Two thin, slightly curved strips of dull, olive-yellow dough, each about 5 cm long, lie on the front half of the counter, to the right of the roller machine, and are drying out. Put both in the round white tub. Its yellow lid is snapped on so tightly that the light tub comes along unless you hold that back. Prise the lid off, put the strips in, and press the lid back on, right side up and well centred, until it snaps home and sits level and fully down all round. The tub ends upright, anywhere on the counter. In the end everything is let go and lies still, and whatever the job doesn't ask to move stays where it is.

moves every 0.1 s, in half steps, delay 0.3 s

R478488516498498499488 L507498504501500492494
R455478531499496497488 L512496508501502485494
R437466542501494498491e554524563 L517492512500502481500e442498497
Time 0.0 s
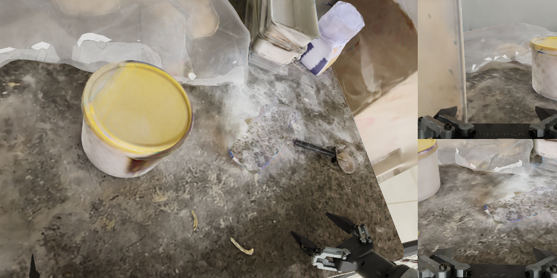C552 R620653313460560569588503548103e656605173 L488653285490527596599500511104e513600130

R457478525e552500545 L510494508501502490500e430492495
R458478524501494498492 L520494509501504485495
R452478530499494497492 L524496510500502475495
R461478522500494500494e592452572 L516492510501502484500e470502502
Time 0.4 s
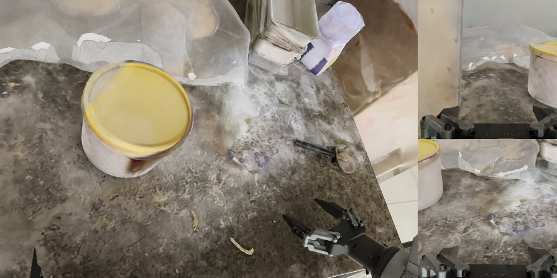C552 R613649319459561568587503549092e662608180 L490652287493528596599491510098e509600130

R462484519497494497489e586448582 L515492512501502485493e463502504
R452482528497496497490 L521492513501502479494
R455478525501494496493 L518492510501502484500
R455480525499494497488e554462601 L516492510501502484494
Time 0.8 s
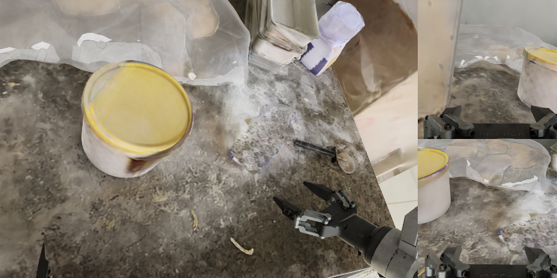C552 R605645325458563566586503551082e677602196 L494652289498528596597476509092e502601130

R449476531497494497490e555456629 L519492513501502479495
R458478530499494496493 L517492512501502484500e483508507
R460480529499496497491 L519492513502502482493e480510508
R453478532499496497492e525444625 L522490516502502475494
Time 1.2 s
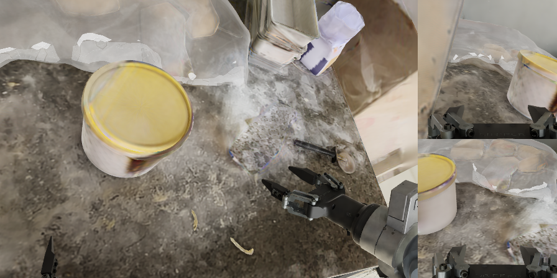C552 R596641330457564564584503554070e688597214 L497651290502528596593465508086e500602131

R457476534501494496489e526416627 L524492517502502471491
R467484529499494496493 L524494517502502471494
R473488524499498497492 L524494517501502473491
R477486524501498498495e493490557 L521494518501502473494
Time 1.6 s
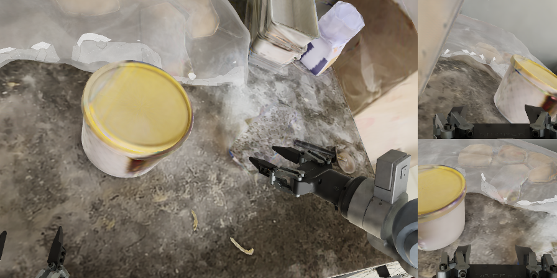C552 R586636337456565562582501557057e693588239 L501649294509526596585447506077e498605133

R474486521501498498493e487516544 L521494520502502471492
R477486524501498498495 L521496520502502471495e490524516
R469486521498496499493 L521494518499504472492e490522518
R471486524498498499495 L521496518499504472495
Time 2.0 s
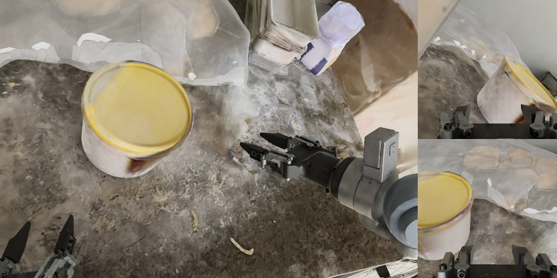C552 R581634340456566560581501558050e694583252 L506647297514523596574433505069e498609135

R467486527499496497492 L516494520501502473493
R466488526499494497494e484472564 L518496521501502473495
R469486529499496497492 L518496521501502473492
R471486530499496496494 L518496521502502471494e491524520
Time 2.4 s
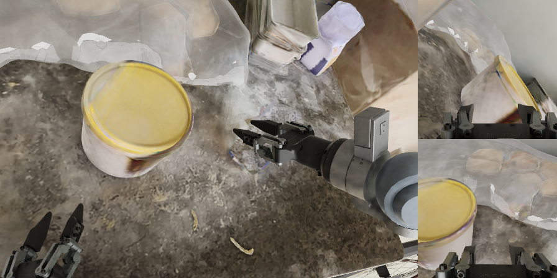C552 R574631345455568558579501561041e689587262 L510646301522518596556417503060e498615139

R466488526498492495492e478458562 L518496521502502471492e487522521
R467490527496490494494 L519496519501502473495
R468486531496490494492 L521496520501502473493
R467490529496488492494 L520496522501502473495
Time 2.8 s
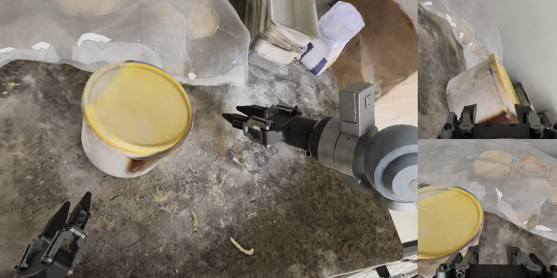C552 R567630349454571554576500564032e685581275 L514644305526512596537407502051e498620143

R464490532496486492491 L518496521502502471493e492522523
R459490534494486492493 L518496521502502471495e486520523
R451490543493484489488e440396570 L519498519500504475492
R451492543493482489491e431392565 L517498519500504477494
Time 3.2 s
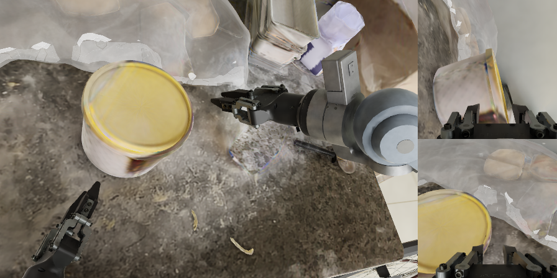C552 R559628354453575547570500571023e679568287 L518642309529505596517401500043e498624147

R469490540497488490494 L513500513500502483500
R478494535496492492487 L506502506501500492500
R475498523494492494488e452444528 Le476498502
R477496524496492494495e454444522 Le470496502
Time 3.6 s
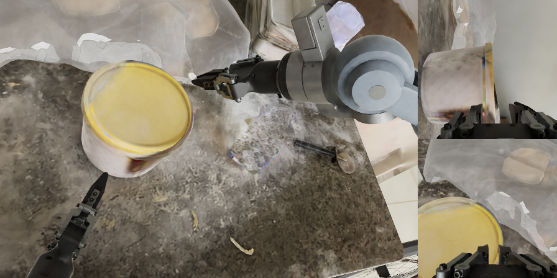C552 R550627360453580538561499579012e668552299 L521642313532500595501400500036e497627151

R482496521499494496500
R487498519499496496500
R488500511497496497500e470464509
R490498511499496497500e468456506
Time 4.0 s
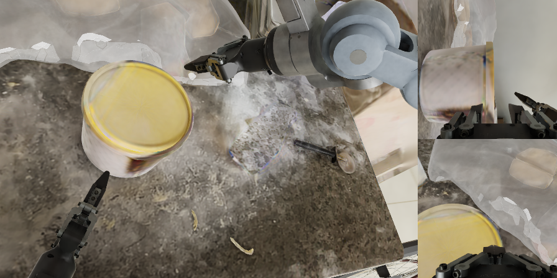C552 R544626364453583532556500583000e660542303 L521642313531500595500400500036e495627151

R494496513
R492498510499498497500
R489500507497496497500e469466504 Le485496501
R492500506e468456502 Le485496501
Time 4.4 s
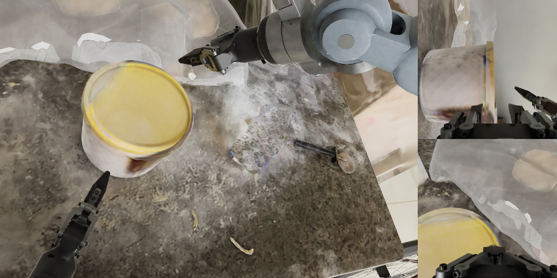C552 R542626366454584530554500584000e654536305 L521642313531500595500400500036e494627152

R499498508
R503500503
hold
hold
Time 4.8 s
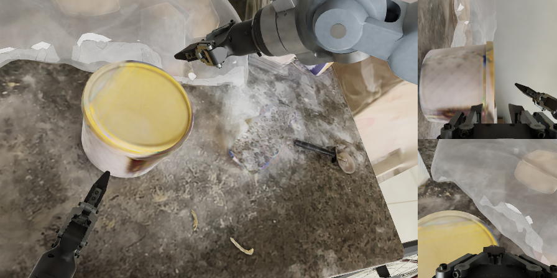C552 R541626367455585528552500585000e650532306 L521642313531500595500400500036e493627152

hold
hold
hold
hold
R497508501 L507504528
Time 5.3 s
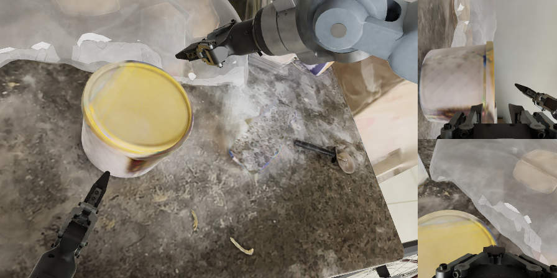C552 R541626367455585528552500585000e650531306 L521642313531500595500400500036e493628153

R496514501 L516510556
R497518501e478476501 L516508563500498500500
R499520502e472468501 L513506549500498500494
R501520504 L513502543500498500494
R499524504 L510502533499500502492e484518535
R497526501e475488506 L509500524500500500494e476512528
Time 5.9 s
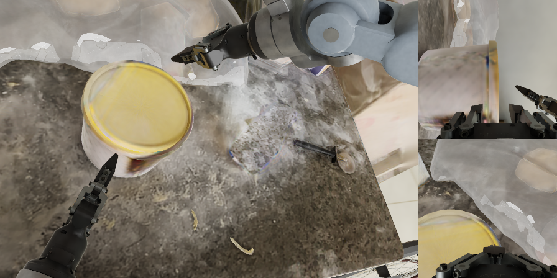C552 R540629367454585528552500585000e647529306 L524643324531499595500400500034e494635161

R497528501e471482505 L503502510500500500493
R497524503 L503502499
R497524503 L499502497500500500474
R497526501 L499502497498500499476
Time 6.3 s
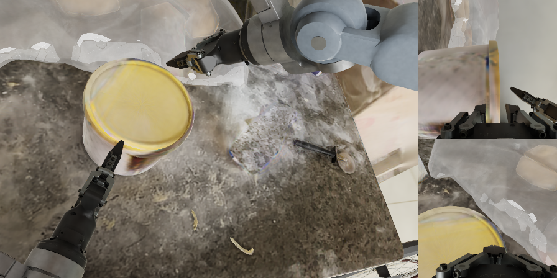C552 R539634367454585528552500585000e643527307 L526643329530500595500400500025e493638166

R499526502e479496505 L499502497498500499486e483496500
R501524503e477492505 L501500498499500502487e480496502
R504518501 L500500500499500502487
R504514501
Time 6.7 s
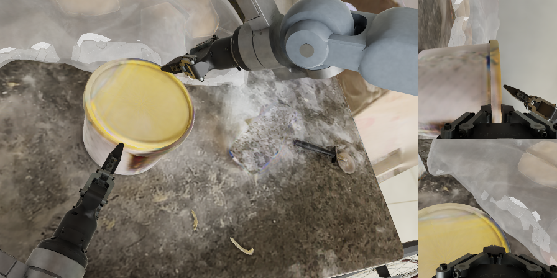C552 R538638367454585528552500585000e639527309 L526643328530500595499400500014e492638166

R502514501
R502514501
R502514501e489494502
R504514499e487494500
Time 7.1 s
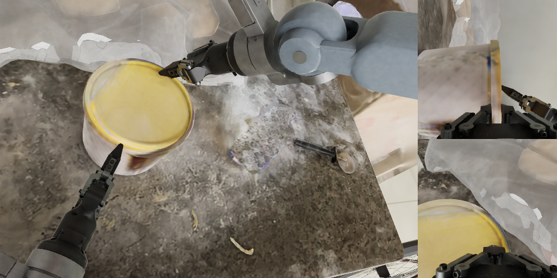C552 R538641367454585528552500585000e637526309 L526644328530500595500400500014e490637166

R508514496
R508514494
R508514494
R508514494
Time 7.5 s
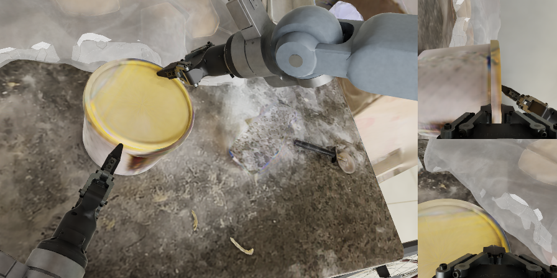C552 R537642368454584528552500585000e636526310 L526644328530501595500400500014e490637166

R508512494
R508512494
R508514494
R508514494
R508512494
R508512494
R508514494
R508514494
R508512494
R508512494
R511518493
R511522493
R511522491 L500494500497500501490
R513522492 L500490500496500501490
R513522492 L502486501493500502490
R514522490 L502482501492500504490
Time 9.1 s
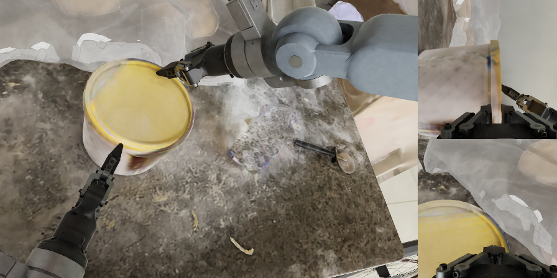C552 R537642368453583529552500585000e636526310 L526643328530501595501400501014e490637166

R514522490 L500478500492502504490
R514522490 L500476500493502502490
R514522490 L500478500495500502490
R514522490e491496501 L501482503495500502490
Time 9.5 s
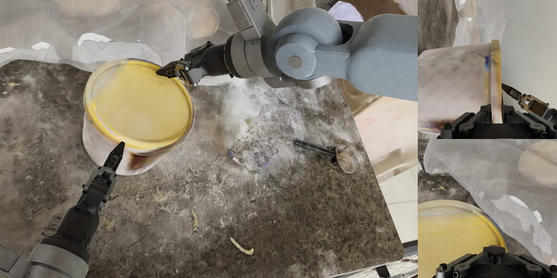C552 R537642368453583529552500585000e636526310 L526642328530507595502400507014e490637167

R515522488e491496501 L501482503
R515524488498500495500 L501482503496500501490
R515524488496500494500 L501482503493500502490
R515524488496500494500 L499486502
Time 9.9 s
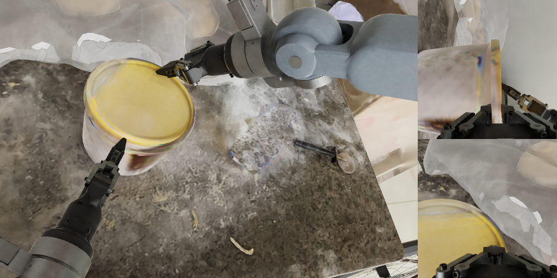C552 R537642369453583529552499585000e635525310 L526639329530513594504401512014e489638168

R515524486496500494500 L500492500
R515524486496500494500 L500496500
R515524486496500494500 L500496500
R515524486496500494500 L500496500
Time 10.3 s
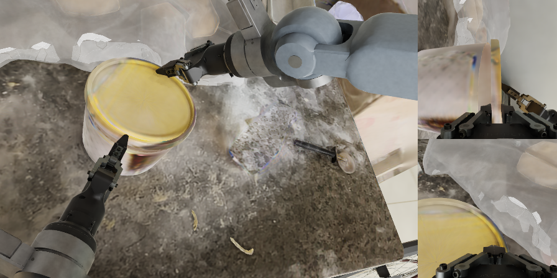C552 R537642369453583530552499585000e635525309 L526637329530516594505401516014e488638169

R515524486496500494500 L500496500
R515524486495500496500
R515524486495500496500
R515524486496500494500
R515524486496500494500
R515524486498500495500
R515524486498500495500
R515524486496500494500
R515524486495500496500
R515524486495500496500
R521494482496500494500
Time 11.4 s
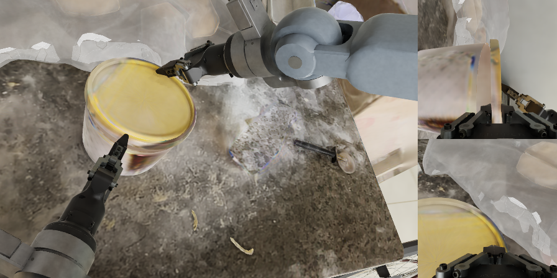C552 R537642369453583530552499585000e635524309 L526637329530516594505401515014e488638169

R525466477496500494500
R519442477
R506458489 L498506499
R517468470499498497500 L498482499
R532468445494498492500 L499458497
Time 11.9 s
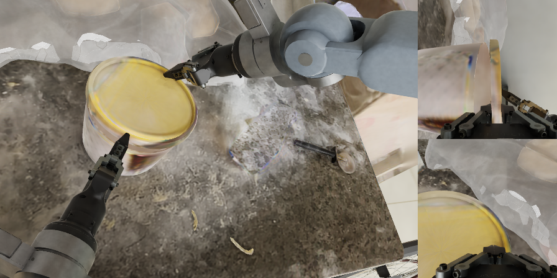C552 R541636366455585528553500585000e638521306 L526636329530515594505401515014e488638169

R536478438495498490500 L490458475504500499490
R535500434493498489500 L480478453507500498490
R539514429492498487500e498464474 L477504439503502499490
R523508459496498492500e484464480 L488502462
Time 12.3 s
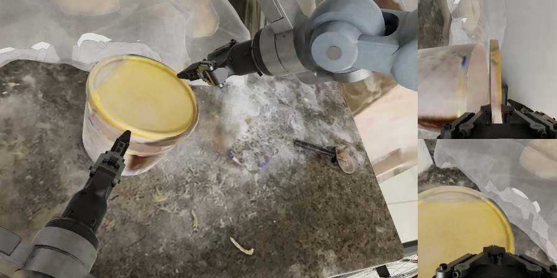C552 R545629358458587526551499586000e641515301 L525629327530514594504401513014e488637167

R523508459496498492500 L486504461503500499490
R533512446495498490500 L481500445
R536512432494498487500 L475510432503502499490
R524508455494498492500e480466478 L485504457
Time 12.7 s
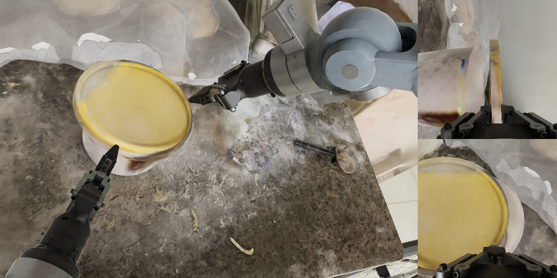C552 R550631348464590522551499586000e641509296 L521629319531512594504401511014e485630158

R524512460496498492500e474464478 L483510456500500500490
R537518454496498488500 L478504442505500498490
R542524438492498487500 L475508432
R544528445494498487514 L473514431503502499490
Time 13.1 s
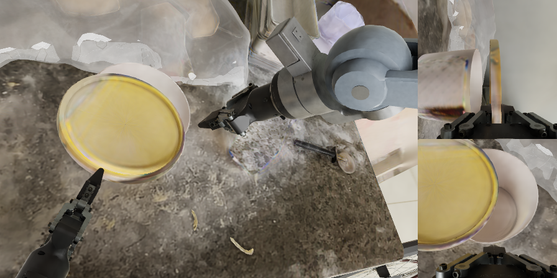C552 R557634338470594518550499587000e640504292 L517629308531508595503400508014e484617145

R547534451494498487508e472476488 L475510432
R547536451492498487506e462474489 L472516433502500501490
R547538455494498487506 L473512431504500499490
R550544460494498487507 L471516431503500499490
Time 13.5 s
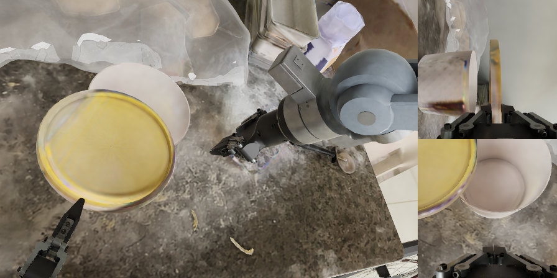C552 R565639327478597514549499587008e638501290 L511629294532503595501400503014e485602135

R552548461492496487505e471500511 L470516433501500498490
R530530474494498492500e465492505 L482514460
R532528475496498492508 L493512485
R541538468495498490508 L499504497
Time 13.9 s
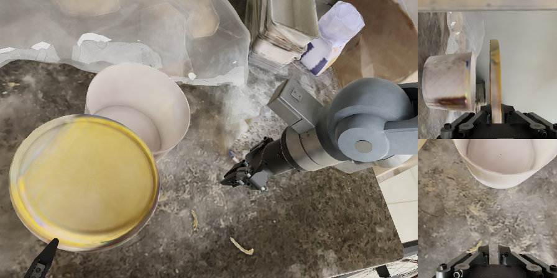C552 R575647320486599509547499588013e633499290 L506629280532499595500400499014e486590129

R552548459492498487506 L499504497
R530530474494498492500e475506512
R531530477494498492508e474506514
R540540469495498490508
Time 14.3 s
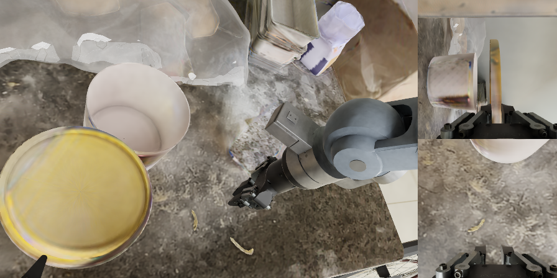C552 R581653315492599506547498588020e629500292 L505631279532500595500400499014e487587128

R548546464493498489506 Le489496502
R531530471494498492500 Le487496502
R525524481496500492508
R524524481496500494508
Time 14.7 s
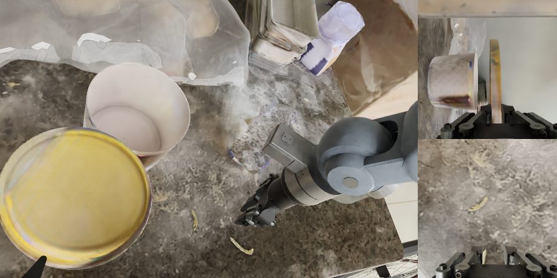C552 R589661309499600502545499589028e624502296 L505631279532500595500400500014e486586128

R524522481496500494505
R520518486
R517516487499498496500
R515512486
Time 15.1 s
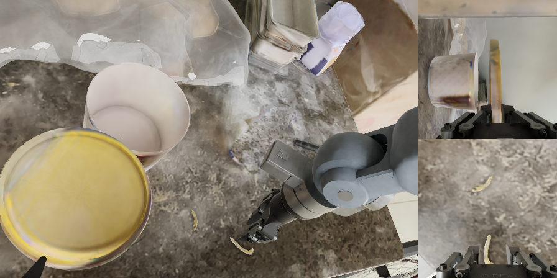C552 R594665306503600499545499589035e623505299 L505631279532500595500400500014e485586128

R510510489497498497500
R510510491
R508510494
R510508495499500497500
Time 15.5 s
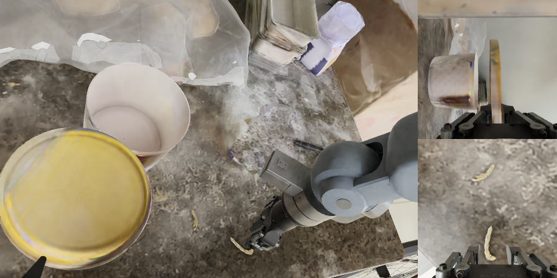C552 R597668304505600498545499589035e622507301 L505631279532500595500400500014e485586128

R510508495
R508506496
R503502499
hold
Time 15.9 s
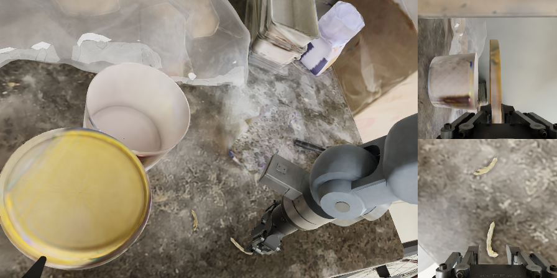C552 R598669302506600497545500589035e622508302 L505631279532500595500400500014e485586128

hold
R497512501
R497522503
R495524502
R497516503
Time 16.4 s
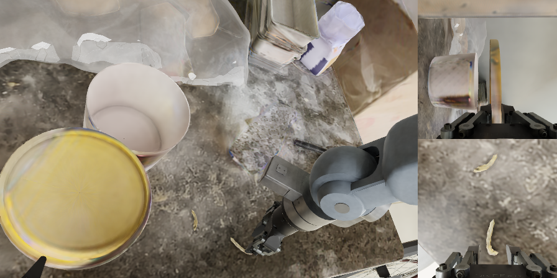C552 R598670302507600497545500589035e621509302 L505631279532500595500400500014e485586128

R497514503e511518512
R499512504e513518511
R498512499
R500512500
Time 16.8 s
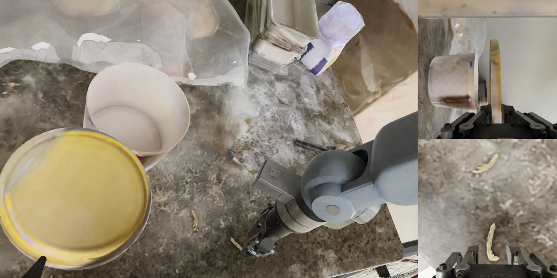C552 R598674303507600497544499590035e620513305 L505631279532500595500400500014e485586128

R500514500
R499510502
R499508502
R499508502
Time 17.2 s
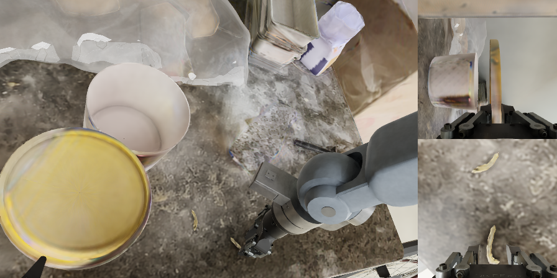C552 R598676303507600497545500590035e621515307 L505631279532500595500400500014e485586128

R499508502
R499508502
R499508502
R499508502
R499508502
R499508502
R499508502
R499508502
R499508502
R499508502
R499508502
R499506502500500500489
R499502502500500500489
R501498503501500498467
R501498504503500499473
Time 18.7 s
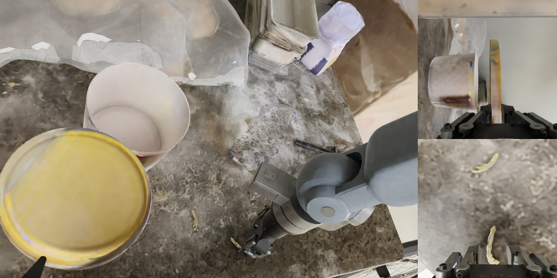C552 R598676302507600497544500590034e621515307 L505631279532500595500400500014e485586128

R499498502500500500484
R498500499500500500486
R500500500500500500486
R500500500500500500486
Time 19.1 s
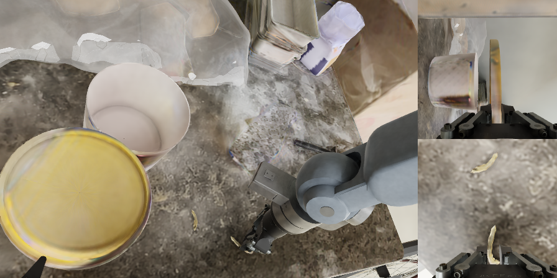C552 R598676303507600497545499589015e621515307 L505631279532500595500400500014e485586128

R487460508
R473420518
R452410536505494504490
R445422542506490506490
R435432547507488509490
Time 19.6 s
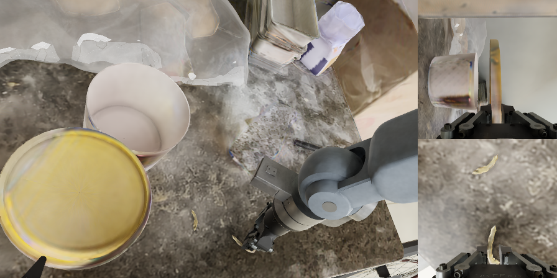C552 R595668304507600497545500589015e621510303 L505631279532500595500400500014e485586128

R430436556509486510490
R427438557509486510490e477466469
R427438557509486510490e474470470
R427438559509486510490
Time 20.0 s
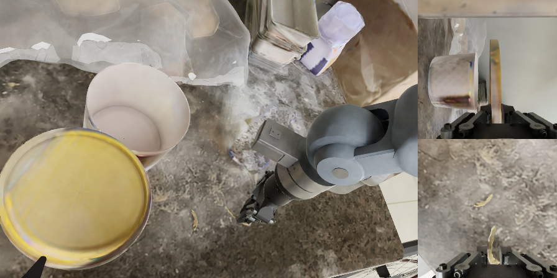C552 R585655311503600500539499592015e621500295 L505631279532500595500400500014e485586128

R427438557509486510490
R427438559510486508490
R427438557507486509490
R455462537506492506490
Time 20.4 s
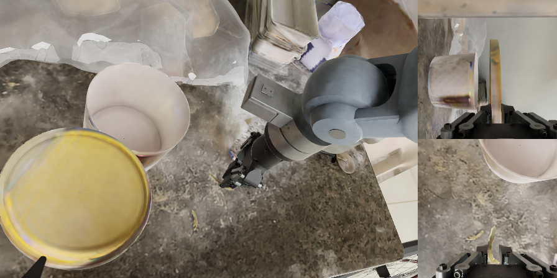C552 R568642323495600506528496596015e618495289 L505631279532500595500400500014e485586128

R488486517e490494492
Re489496494
hold
hold
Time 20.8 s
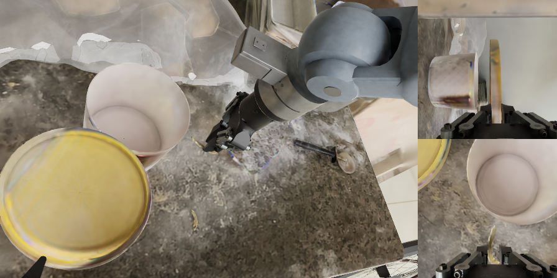C552 R559634330490599509522493597015e617493287 L505631279532500595500400500014e485586128

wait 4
R475500519501496503490
R452500536502492505490
R445498544504492506490
R445500544506492506490
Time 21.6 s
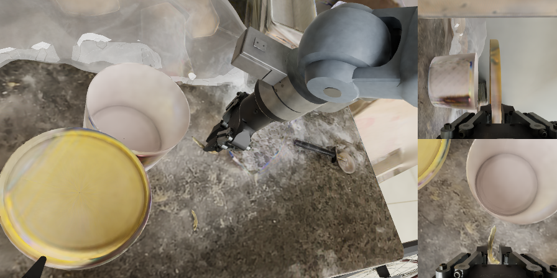C552 R559634330490599510522493597015e615493287 L505631279532500595500400500014e485586128

R441500547506490506490
R447500543504492506490
R447512543506492506490e489534537
R445526542506490506490e491544544
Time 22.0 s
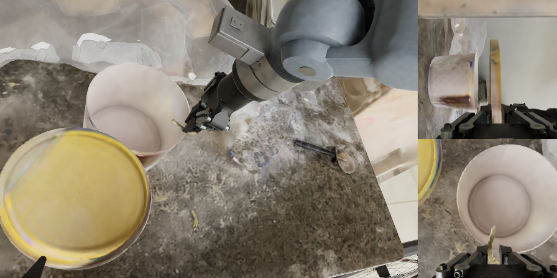C552 R547634339485598512515491598015e610497292 L505631279532500595500400500014e485586128

R463522527502494505490
R475534523
R476554519
R482554515e493550540
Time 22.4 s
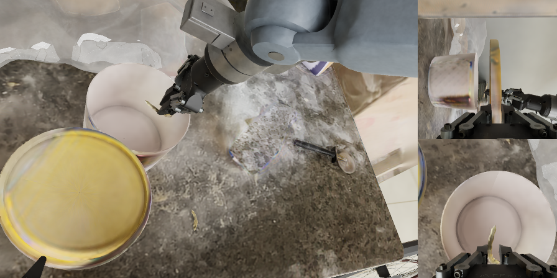C552 R538637345481597514510488599015e607503298 L505631279532500595500400500014e485586128

R487554514e503554541
R484562516
R486564510
R485564512
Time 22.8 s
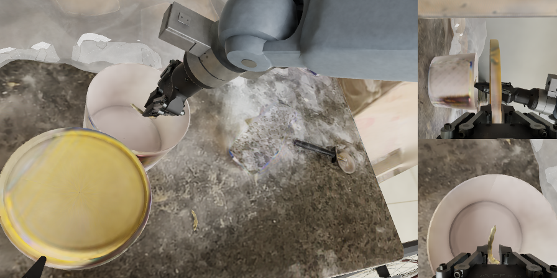C552 R534647348481597514509488599015e604511304 L505631279532500595500400500014e485586128

R488568515e498566535
R489564513e505568535
R488554511
R489546513
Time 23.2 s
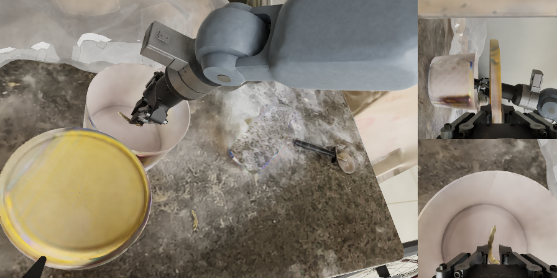C552 R531661351481597514509487599015e601522311 L505631279532500595500400500014e485586128

R493528508502500501518
R500510506503502499518e504516506
R500500506500502500515e507508504
R499500504500500500505
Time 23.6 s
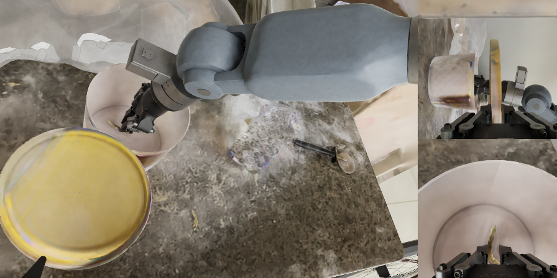C552 R529670352480597514510488599016e601531315 L505631279532500595500400500014e485586128

R501500504
R502500505
hold
R508456494
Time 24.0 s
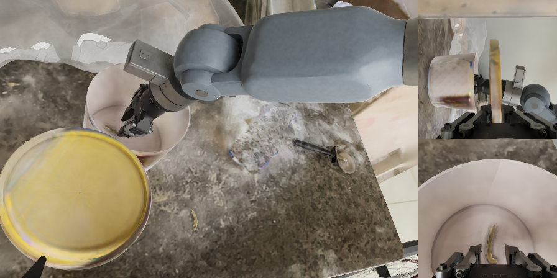C552 R529670352481597514510488599031e601532316 L505631279532500595500400500014e485586128

R519410488
R520384486e556422466
R520386479e554426461
R522392478
